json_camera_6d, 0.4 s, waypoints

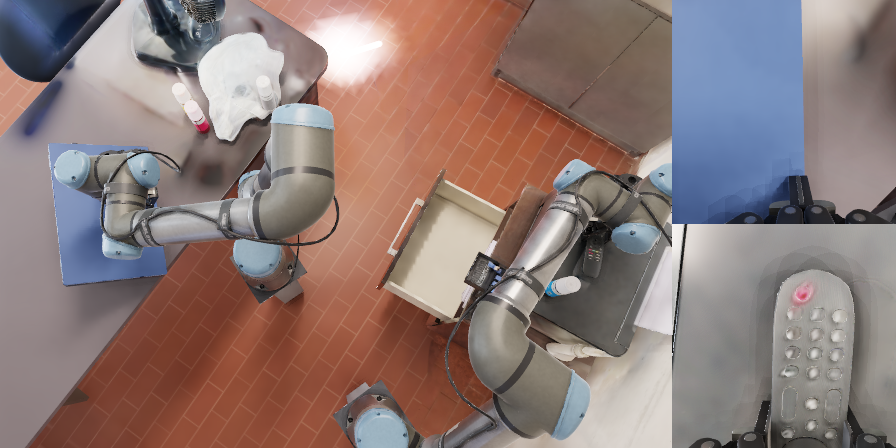R 652 36 1310, -4 39 92, 97 22 -5, 44. L -486 -49 1352, 17 19 97, 96 -25 -12, 0. Camera 2105, 0 -23 -97
{"right": {"position": [0.652, 0.036, 1.310], "rotation": [0.223, -0.895, 0.386, 0.974, 0.221, -0.049], "gripper": 0.044}, "left": {"position": [-0.486, -0.049, 1.352], "rotation": [-0.216, -0.950, 0.227, 0.961, -0.248, -0.123], "gripper": 0.000}}

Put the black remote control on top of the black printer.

{"right": {"position": [0.652, 0.036, 1.312], "rotation": [0.222, -0.895, 0.386, 0.974, 0.220, -0.052], "gripper": 0.070}, "left": {"position": [-0.486, -0.048, 1.353], "rotation": [-0.216, -0.950, 0.227, 0.961, -0.249, -0.124], "gripper": 0.000}}
